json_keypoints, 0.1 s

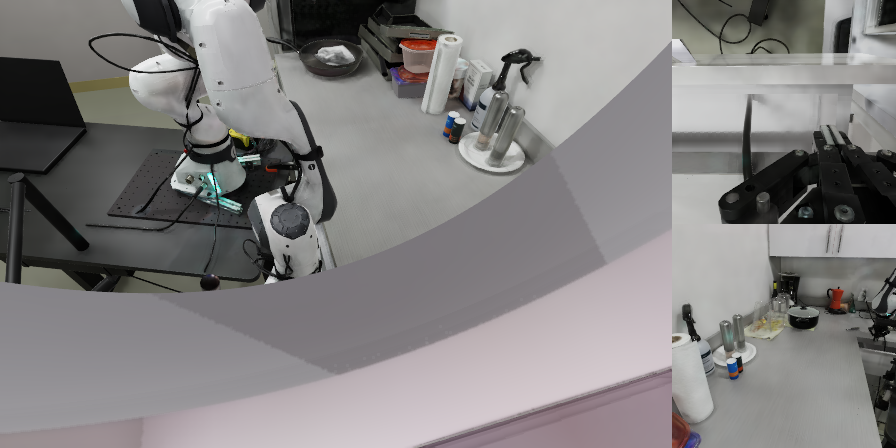R 320 -378 8, 0 1 -100, 94 35 0, 2. Camera 440 -747 795, -7 63 -77, 99 11 0
{"arm": {"points": [320.0, -378.1, 128.2, 309.9, -381.4, 8.1, 330.4, -373.7, 8.2]}}

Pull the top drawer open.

{"arm": {"points": [319.3, -376.7, 104.9, 309.1, -381.4, -15.0, 329.5, -373.9, -15.1]}}
